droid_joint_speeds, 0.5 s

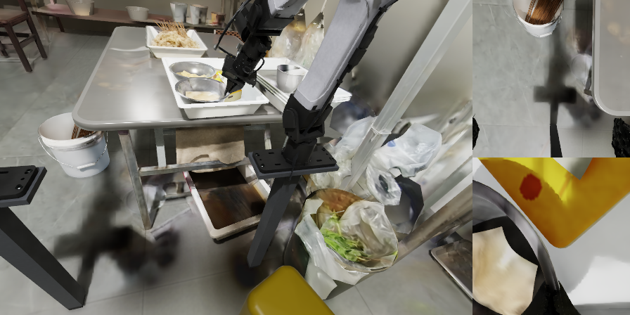R joints 14 81 41 -27 -12 33, 284 -204 61, 33 29 -90, -22 -90 -37, 4. L joints 13 77 98 -85 6 10, 271 358 312, 45 0 -90, 2 -100 1, 94. Camera -334 -31 342, 71 -28 -64, -26 -96 13

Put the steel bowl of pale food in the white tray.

[0.00, 0.01, 0.01, 0.00, 0.00, 0.00, 1.00, 0.00, 0.00, 0.00, 0.00, 0.00, 0.00, 0.00]
